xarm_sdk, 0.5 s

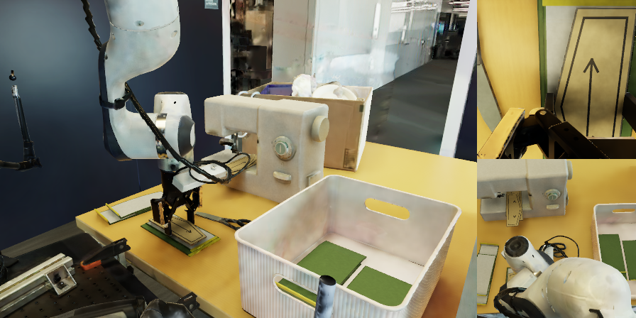R 502 145 17, 0 0 -100, -100 -10 0, 70. Camera 73 -566 493, 63 70 -33, 75 -66 0
arm.set_servo_cartesian([502.0, 145.1, 16.6, 180.0, -0.1, -84.3])
arm.set_gripper_position(669)

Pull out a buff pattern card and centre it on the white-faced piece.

arm.set_servo_cartesian([500.8, 143.9, 19.7, 180.0, -0.2, -84.3])
arm.set_gripper_position(850)
